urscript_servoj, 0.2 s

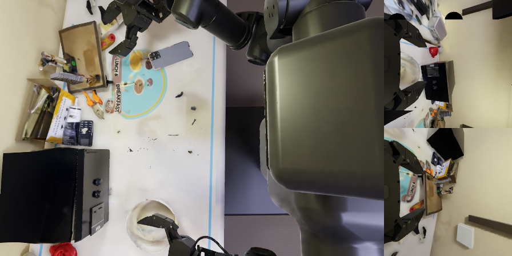R joints 5 -13 -21 -139 11 74 48, 478 -347 143, 78 20 -59, 24 -97 -1, 108. L joints 48 13 11 -144 15 16 -3, 374 242 140, 96 -12 -27, -12 -99 0, 108. Camera 209 43 788, 0 -17 -98, -100 0 0
servoj([0.0801, -0.2328, -0.3667, -2.4223, 0.2006, 1.2947, 0.8338]) # right
rq_move(0) # right
servoj([0.8392, 0.2241, 0.1888, -2.5081, 0.2584, 0.2787, -0.0515]) # left
rq_move(0) # left

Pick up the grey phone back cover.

servoj([0.0884, -0.2503, -0.3665, -2.4312, 0.2015, 1.3135, 0.8466]) # right
